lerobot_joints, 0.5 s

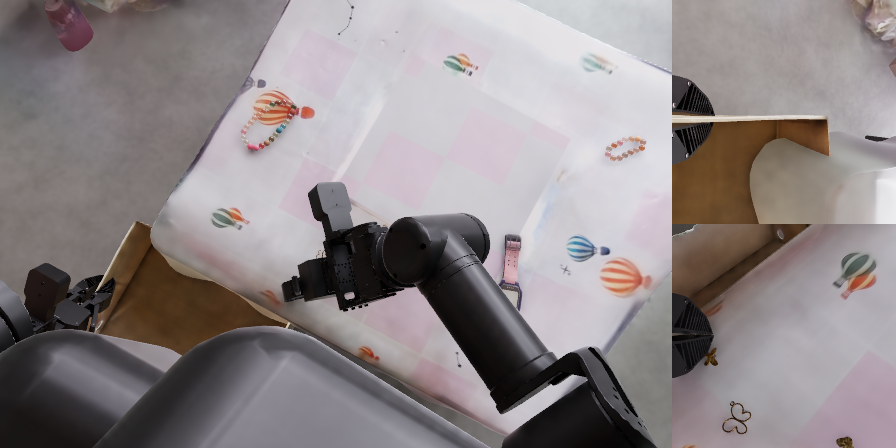R joints -31 -5 70 -66 -75 66 -11, 166 113 14, -35 40 -85, 55 -64 -53, 0. L joints 49 22 1 -69 23 -17 -8, 29 407 -61, 57 0 -82, 0 -100 0, 3. Camera 150 25 981, 15 8 -99, 46 -89 0
{"right_j1.pos": -31.2, "right_j2.pos": -4.6, "right_j3.pos": 70.1, "right_j4.pos": -65.6, "right_j5.pos": -74.7, "right_j6.pos": 66.0, "right_j7.pos": -10.8, "right_grip.pos": 0, "left_j1.pos": 48.6, "left_j2.pos": 22.4, "left_j3.pos": 1.2, "left_j4.pos": -69.0, "left_j5.pos": 22.9, "left_j6.pos": -16.9, "left_j7.pos": -8.1, "left_grip.pos": 4}

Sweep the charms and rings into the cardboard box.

{"right_j1.pos": -28.2, "right_j2.pos": -1.2, "right_j3.pos": 69.7, "right_j4.pos": -64.6, "right_j5.pos": -75.8, "right_j6.pos": 64.1, "right_j7.pos": -15.8, "right_grip.pos": 0, "left_j1.pos": 48.6, "left_j2.pos": 22.4, "left_j3.pos": 1.2, "left_j4.pos": -69.0, "left_j5.pos": 22.9, "left_j6.pos": -16.9, "left_j7.pos": -8.1, "left_grip.pos": 0}
